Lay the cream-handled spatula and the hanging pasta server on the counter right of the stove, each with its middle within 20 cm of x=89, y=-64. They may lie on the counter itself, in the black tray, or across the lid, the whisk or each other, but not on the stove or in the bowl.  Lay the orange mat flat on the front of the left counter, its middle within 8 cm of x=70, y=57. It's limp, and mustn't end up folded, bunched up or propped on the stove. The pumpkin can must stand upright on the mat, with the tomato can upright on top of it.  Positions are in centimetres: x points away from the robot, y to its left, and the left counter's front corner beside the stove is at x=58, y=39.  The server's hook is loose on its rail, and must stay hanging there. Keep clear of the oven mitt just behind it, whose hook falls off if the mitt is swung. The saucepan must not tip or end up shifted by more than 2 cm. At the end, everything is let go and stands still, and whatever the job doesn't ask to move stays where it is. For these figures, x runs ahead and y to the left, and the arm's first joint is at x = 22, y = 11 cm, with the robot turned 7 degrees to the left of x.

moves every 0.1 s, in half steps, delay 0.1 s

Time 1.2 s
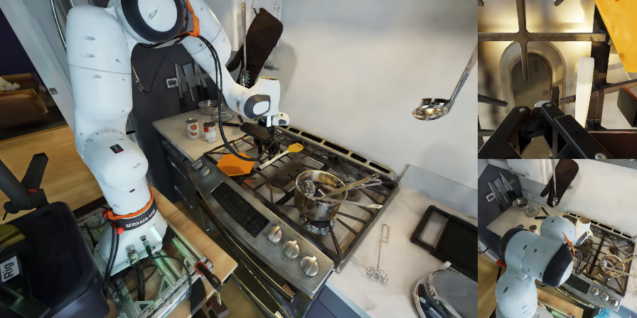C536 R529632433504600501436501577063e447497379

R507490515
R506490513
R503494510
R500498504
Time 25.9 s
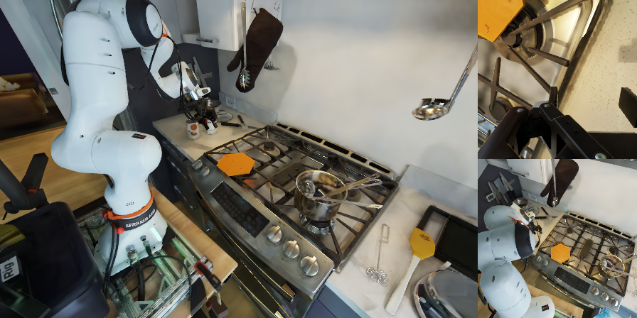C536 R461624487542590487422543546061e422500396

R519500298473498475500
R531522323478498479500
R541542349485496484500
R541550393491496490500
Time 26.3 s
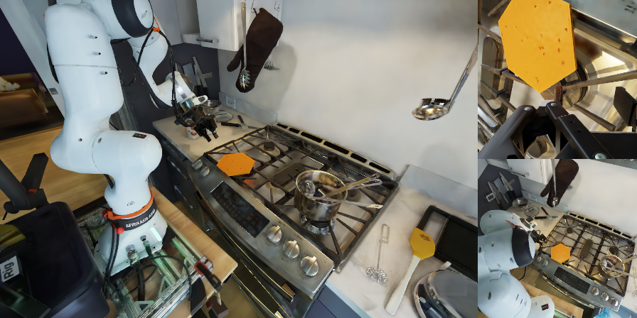C536 R466626460552581473429559539056e421495388

R537552431
R519538467
R508524490
R500516500506496502500
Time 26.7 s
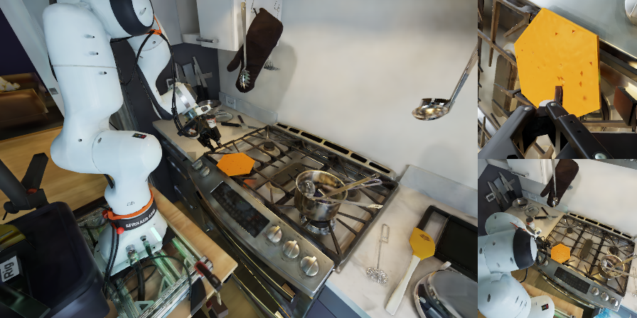C536 R472632448555578469431563536056e422495387

R496512505506496502500
R496510505506496502500
R497510503
R497508501
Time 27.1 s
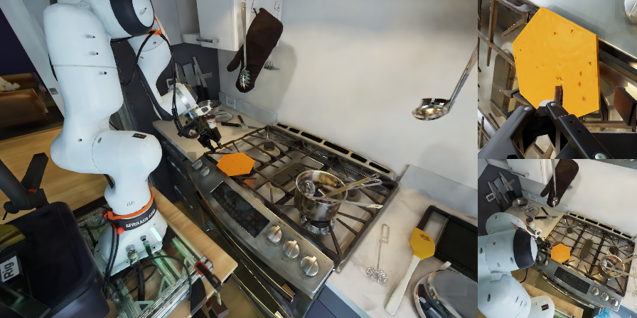C536 R472633449555578470431562536056e423495387

R499506497
hold
hold
hold
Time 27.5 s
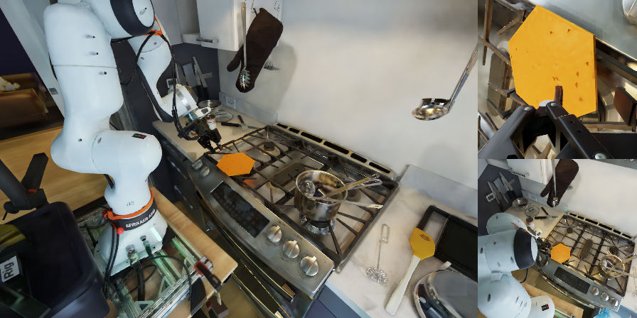C536 R472634449554579472430561536056e423495387

R499496502
R499496502
R499496502
R499496502
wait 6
R506518496
R512534492
R519550488
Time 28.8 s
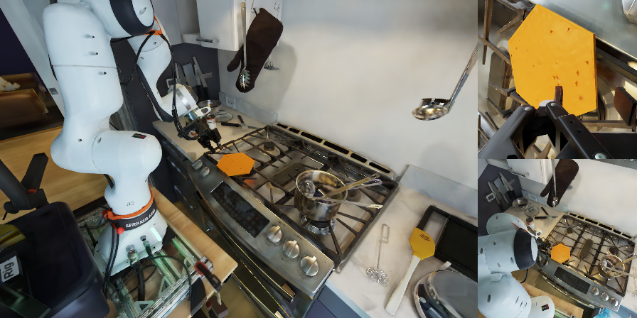C536 R472634449555579472430561537056e423495387

R527564487
R529566485
R531560486
R530548488
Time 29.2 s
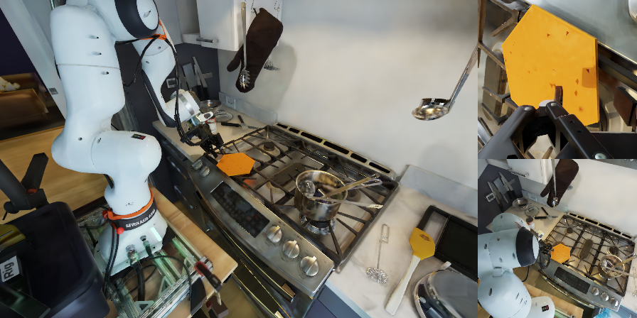C536 R475641446554579472430561536056e425497391

R530536490
R526524495
R520518497
R515514499
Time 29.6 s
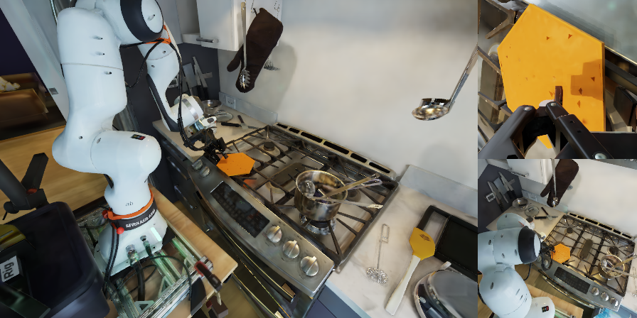C536 R479644445554579471430561536056e426498393

R511512500
R508512501
R508512501
R508512501
R508512501
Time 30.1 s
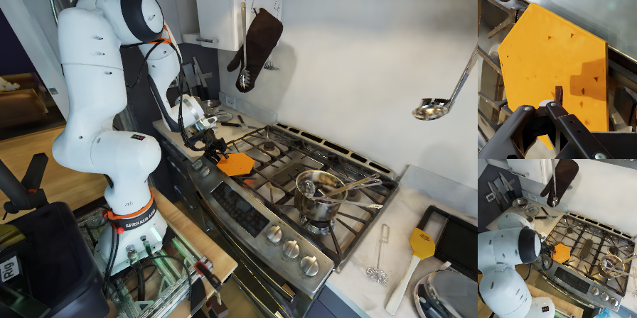C536 R479644445554579472430561536056e426499393

R506510500
R504508501
R500504504
R500500506
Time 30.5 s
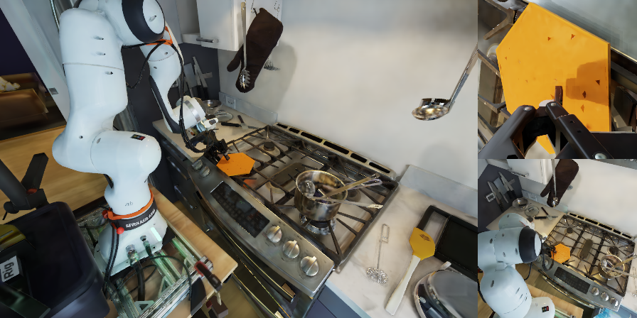C536 R480646444554579472430561537056e426499394

R500498506
R500496504
hold
hold
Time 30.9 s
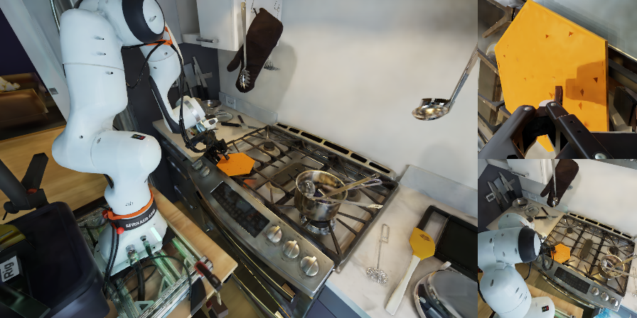C536 R480646445554579472430561537056e426499394

hold
R506500496
R509500493
R512500492
R514498490
R512494492
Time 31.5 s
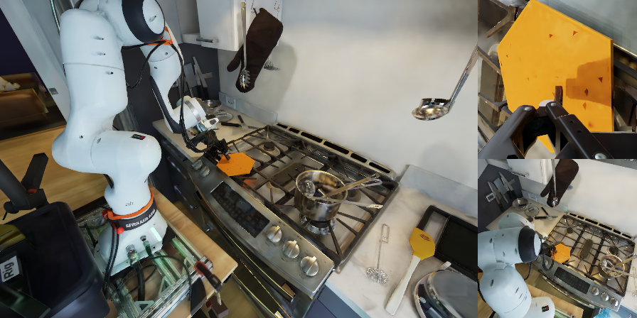C536 R481646445555579472430562537056e426499394

R509490493
R507482494
R507476494
R509468493
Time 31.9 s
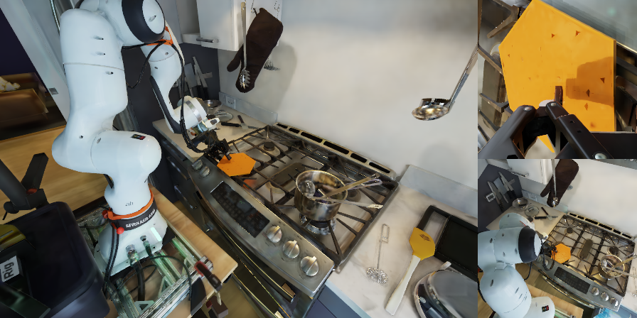C536 R482645444555579471431562537056e427499394

R511462489
R511462487
R509466482
R505472481
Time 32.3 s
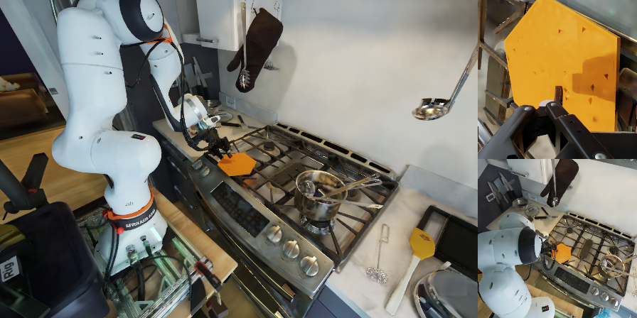C536 R483643445555579472431562538056e427498393

R502478479
R499482480
R499484480
R494484483495500502460
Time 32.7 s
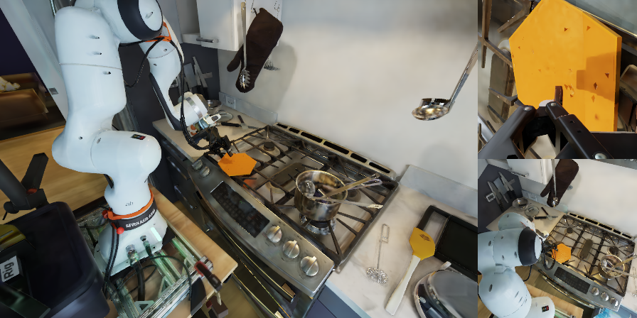C536 R484641445555579473431562538056e426498391

R489482485495500502460
R485482488497500503460
R485482490497498503460
R485484488497498503466
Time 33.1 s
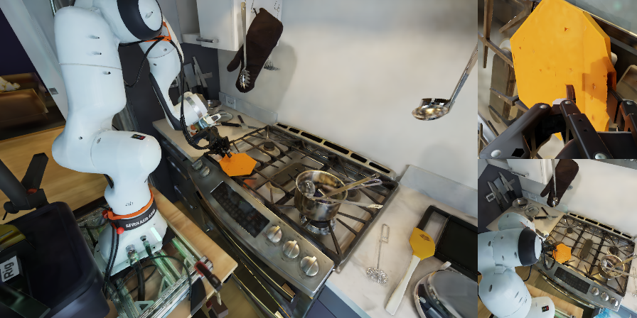C536 R484641445556578472431562538030e426497391

R486486486497500503475
R487486484497500503485
R487486484497500503490
R488488487497500503490
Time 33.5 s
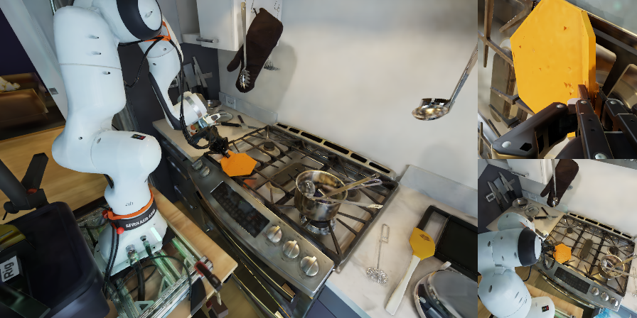C536 R484640445556578472431562537010e426497391

R490490488497500503491
R495496492
R498500495
hold
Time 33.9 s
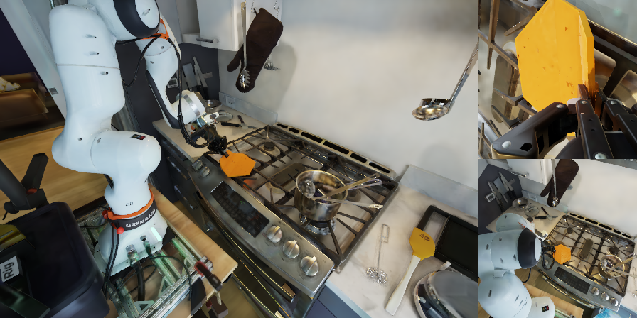C536 R482638444555578472431562536010e426496389

R502504501
R502504501
R501504503
R501504503
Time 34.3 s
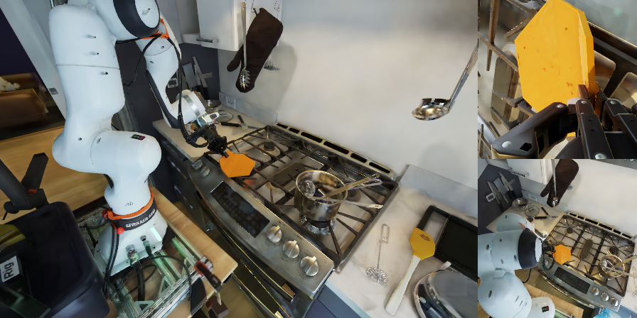C536 R482639443555578471430562536010e426495388

R501504503
R501504503
R501504503
R501504503
R501504503
R511474498
R522444493
R546416479
R566396467
R578388457
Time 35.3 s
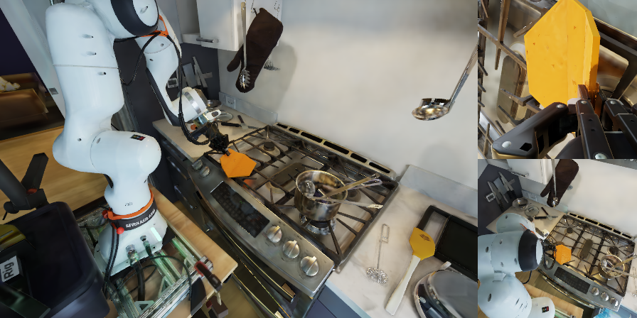C536 R487632442555578470431563536010e427494384

R581388450
R578390446
R574392447
R560392454
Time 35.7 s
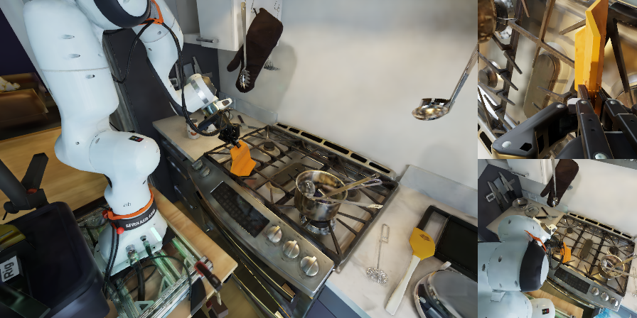C536 R500617436554578470431562537010e427489372

R547392462
R524406475
R510424485
R499452491
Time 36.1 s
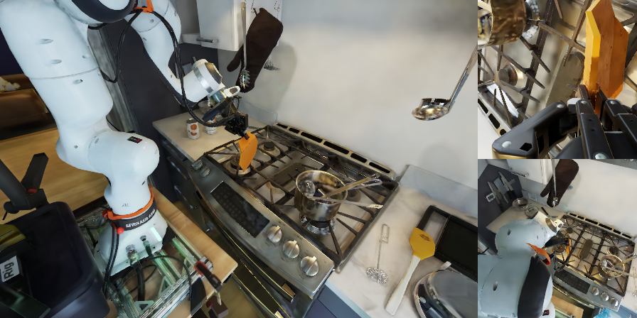C536 R507603432555578470431562537010e426487363

R496474494
R495488496
R495494496
R494494498
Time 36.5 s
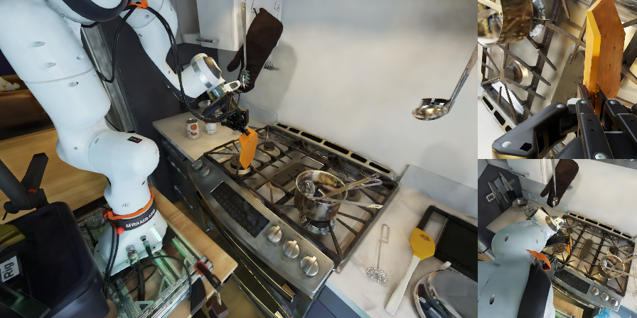C536 R507601431555578471431562536010e426486359

R494492498
R496492499
R496494499
hold
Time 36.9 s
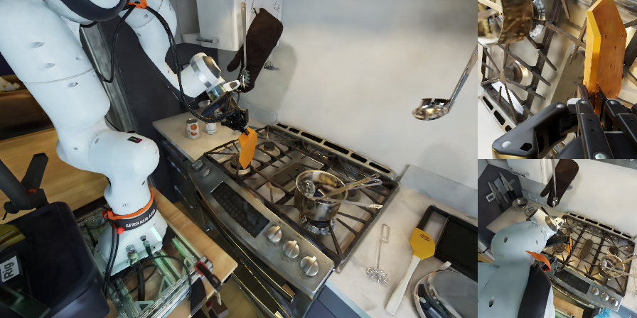C536 R507600431555578471431562536010e425486359

hold
hold
hold
hold
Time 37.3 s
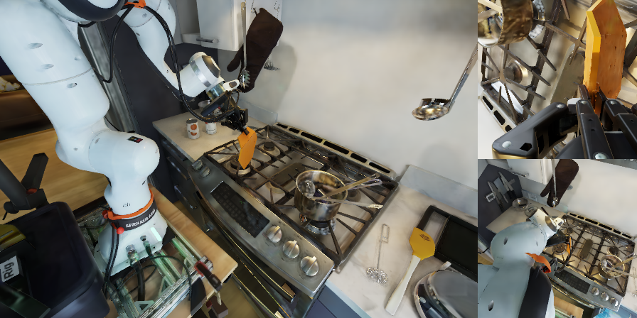C536 R506600431555579471430562536010e425486358

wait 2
R480502546501488503491
R459502589500476504491
R440504629502468507491
R433504652502462507491
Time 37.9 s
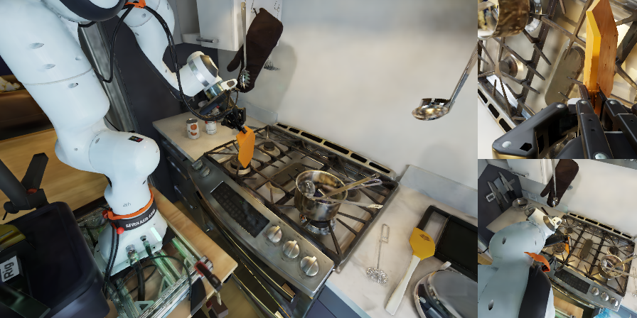C536 R503600436555579475427561532010e425486359

R434508663502462507491
R437512664500462506491
R442514664500462506491
R441516666500460506491
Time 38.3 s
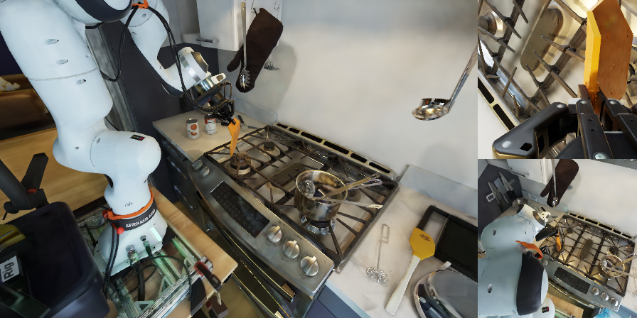C536 R490599459556582488420557515010e424487366

R441516666500460506491
R438516667501460509491
R438516669501462509491
R438518669501462509491
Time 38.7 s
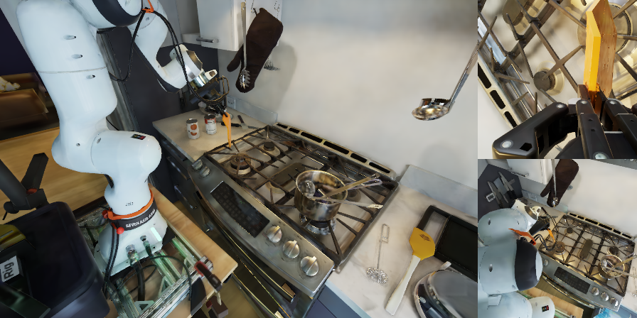C536 R481599478555584498416555500010e423490375

R438518669502460507491
R435520670502460507491
R447544649500466506491
R462566629500472506491
